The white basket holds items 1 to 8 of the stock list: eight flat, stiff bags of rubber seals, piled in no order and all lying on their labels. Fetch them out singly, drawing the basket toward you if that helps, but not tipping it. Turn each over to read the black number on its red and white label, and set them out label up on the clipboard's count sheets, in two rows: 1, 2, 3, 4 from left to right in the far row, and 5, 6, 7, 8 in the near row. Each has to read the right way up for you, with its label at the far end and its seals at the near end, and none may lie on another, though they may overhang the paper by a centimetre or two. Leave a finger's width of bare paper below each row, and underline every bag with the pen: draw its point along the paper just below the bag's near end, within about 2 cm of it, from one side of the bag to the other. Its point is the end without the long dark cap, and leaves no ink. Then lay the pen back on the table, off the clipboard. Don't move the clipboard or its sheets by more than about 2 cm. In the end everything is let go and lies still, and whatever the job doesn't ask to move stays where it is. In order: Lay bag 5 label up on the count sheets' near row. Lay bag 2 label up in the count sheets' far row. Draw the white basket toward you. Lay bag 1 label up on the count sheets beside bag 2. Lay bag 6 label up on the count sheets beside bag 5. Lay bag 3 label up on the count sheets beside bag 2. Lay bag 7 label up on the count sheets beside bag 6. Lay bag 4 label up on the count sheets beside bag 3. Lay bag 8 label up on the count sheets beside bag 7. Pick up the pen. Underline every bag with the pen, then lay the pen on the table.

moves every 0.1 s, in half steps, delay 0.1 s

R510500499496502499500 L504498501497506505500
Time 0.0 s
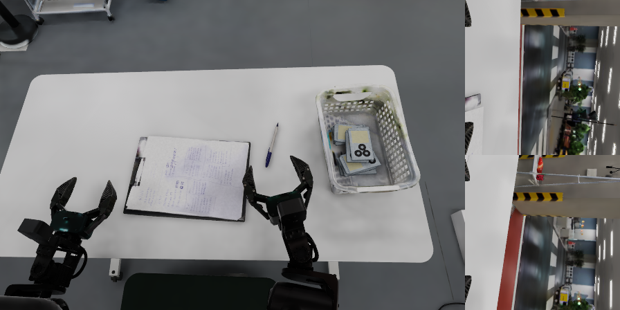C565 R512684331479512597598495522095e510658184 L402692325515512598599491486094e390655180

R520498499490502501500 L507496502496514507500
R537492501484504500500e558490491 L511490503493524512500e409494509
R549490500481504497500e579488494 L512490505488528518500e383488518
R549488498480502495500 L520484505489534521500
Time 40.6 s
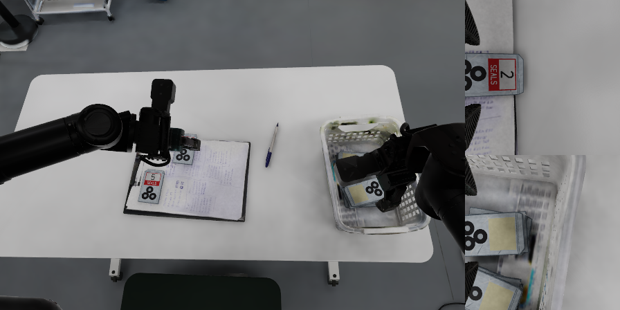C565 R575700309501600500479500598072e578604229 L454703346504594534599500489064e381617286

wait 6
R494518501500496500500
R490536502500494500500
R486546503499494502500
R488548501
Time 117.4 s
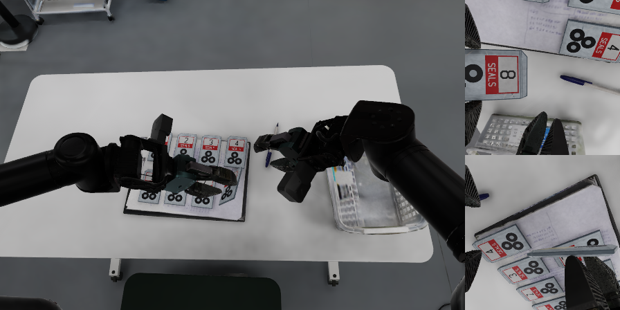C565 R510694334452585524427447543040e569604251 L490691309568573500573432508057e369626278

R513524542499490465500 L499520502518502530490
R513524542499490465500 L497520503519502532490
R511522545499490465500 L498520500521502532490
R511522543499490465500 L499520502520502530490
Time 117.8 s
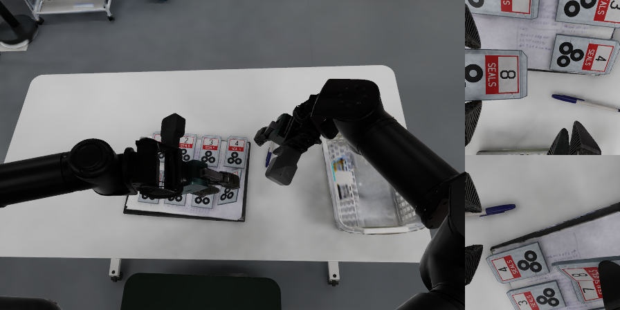C565 R513699342474594520413468537037e562604261 L489696311549586511587451499057e375625281

R511522543499490465500 L496524501518504530490
R510522539500490469500 L497522503518502530490
R506514525499494480500 L497514505511500520490
R507512519497496482500 L498512500508502515490
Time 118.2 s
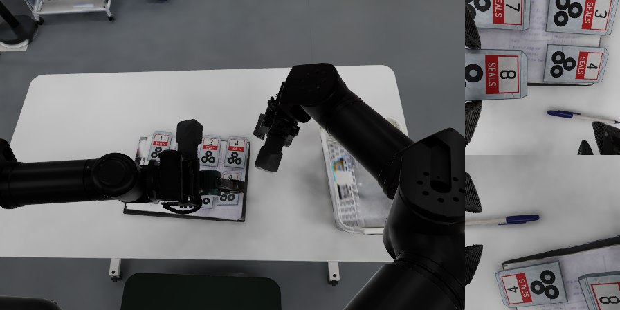C565 R515703348491598519406485532037e554605270 L489700311534592520594467493057e383624283

R509510520499496482500 L492512508508500516490
R503510520500494484500 L497512503508500516490
R504508515499496488500 L497510505507500513490
R505506513499498490500 L497508503507500511490
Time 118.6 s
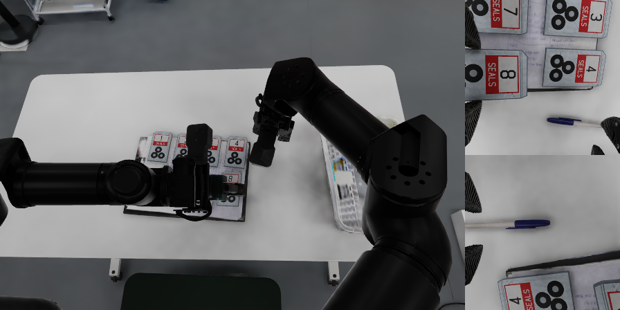C565 R517706352503598518404497529037e548605274 L488702311523594525597478491057e389623284

R504504507500498494500 L495510505510500514490
L495512505511500518490
L495514505511500520490
L495510505508500515490
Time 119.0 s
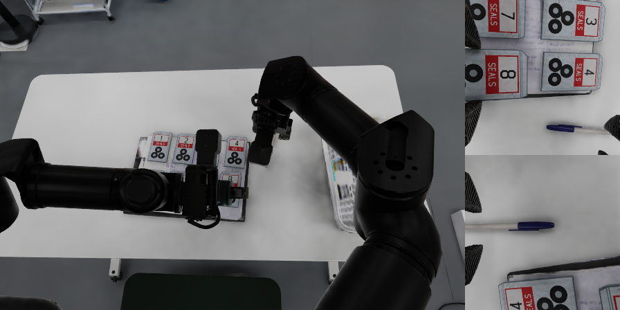C565 R517706353505598518404500528037e545605276 L487704312514594531599488490057e394623284

L497506503503500505490
L495502505
L497502503
L497502503
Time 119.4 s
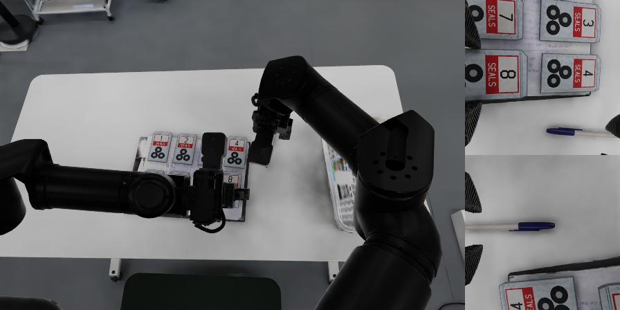C565 R517706353505598518404500528037e546605276 L487705312510594533599493490057e397623284

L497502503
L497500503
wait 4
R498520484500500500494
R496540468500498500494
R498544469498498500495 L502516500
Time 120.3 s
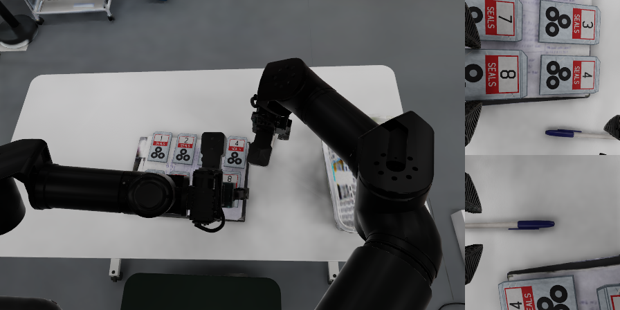C565 R516708352505598519404500528034e546606275 L487705313510594533599493490058e397623284

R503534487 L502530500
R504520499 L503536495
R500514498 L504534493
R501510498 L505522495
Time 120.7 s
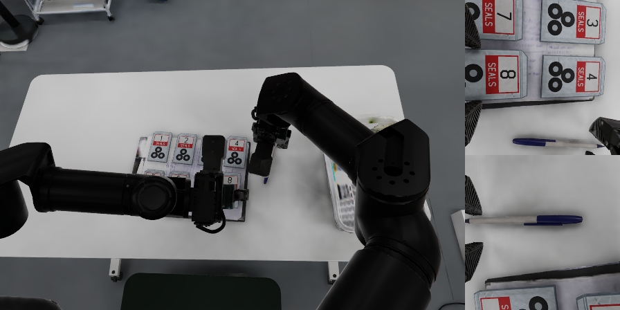C565 R517714349505598518404500527031e546608274 L487711313510594534599493490058e398625283

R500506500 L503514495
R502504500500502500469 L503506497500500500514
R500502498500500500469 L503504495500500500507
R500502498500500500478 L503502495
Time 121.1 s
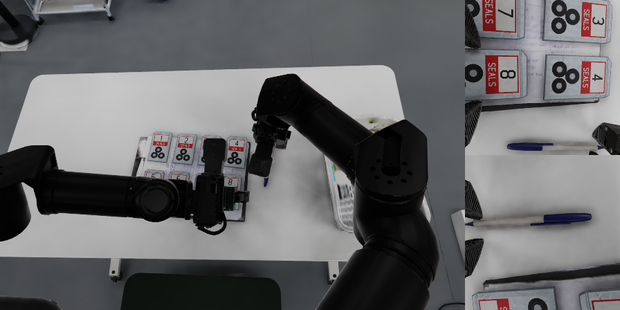C565 R517714350505598519404500527016e546609274 L487712313510594534599493491061e398626283

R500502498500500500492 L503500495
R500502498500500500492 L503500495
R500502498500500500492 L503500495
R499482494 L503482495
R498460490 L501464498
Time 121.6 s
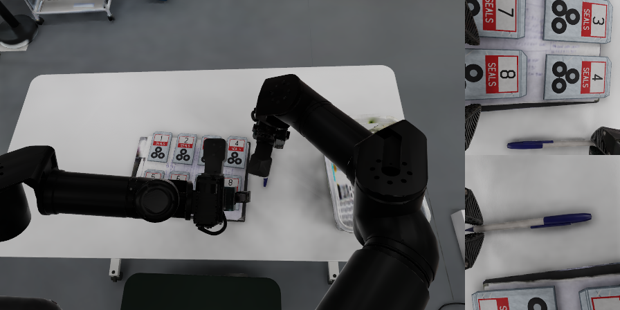C565 R516714349505598518404500527010e546608274 L487712312510594534599493490064e397625283

R497440495 L474448505
R495434497 L446444508
R498458499 L460466506
R501484504 L490484502
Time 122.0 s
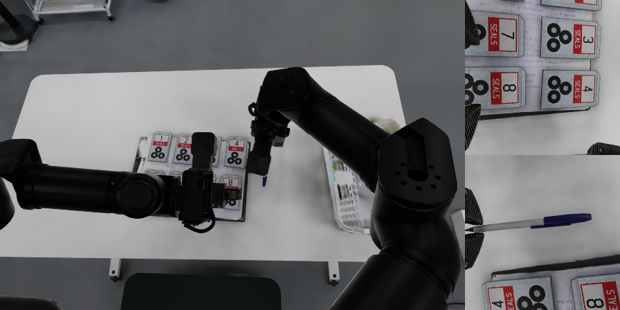C565 R515704347505598519404500527010e551605272 L480703313510594534599493491064e391623284

R503496503
R500498502
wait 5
R503518505 L477482500
R504538507 L453464502
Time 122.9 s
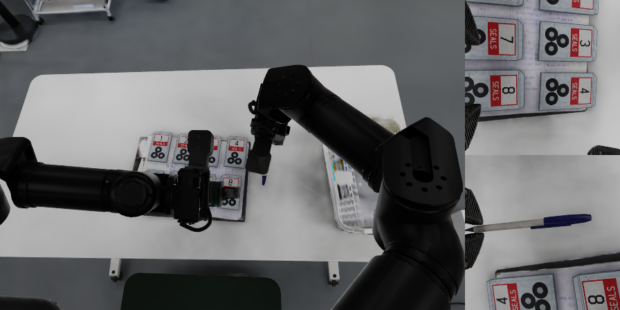C565 R516704348505598519404500527010e551605272 L480702312510594533599493490064e389622285

R502534501 L464470505
R500528498 L464472503
R501528504 L451468500e450460507
R500534502 L438462508504500499500e439450505
